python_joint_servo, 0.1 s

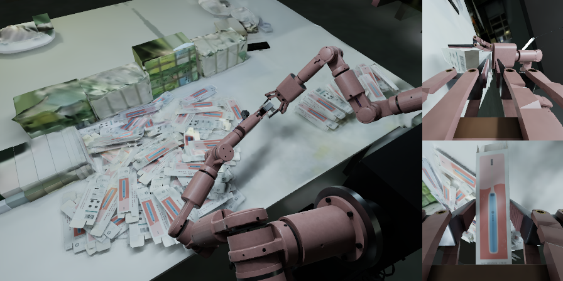R joints -45 107 114 -78 6 99 78, 534 -80 129, 26 45 -86, -90 -21 -38, 48. L joints -112 -81 132 -97 -81 16 -16, 476 -22 225, 30 -95 -1, -33 -12 94, 12. Camera -84 573 962, 55 -33 -77, -51 -86 0
right.servo_j([-0.781, 1.865, 1.989, -1.369, 0.108, 1.729, 1.357])
right.gripper.move(0.048)
left.servo_j([-1.950, -1.412, 2.305, -1.696, -1.412, 0.279, -0.278])
left.gripper.move(0.012)

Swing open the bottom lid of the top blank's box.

right.servo_j([-0.776, 1.865, 1.986, -1.369, 0.106, 1.730, 1.354])
right.gripper.move(0.037)
left.servo_j([-1.941, -1.378, 2.369, -1.761, -1.064, 0.243, -0.632])
left.gripper.move(0.026)
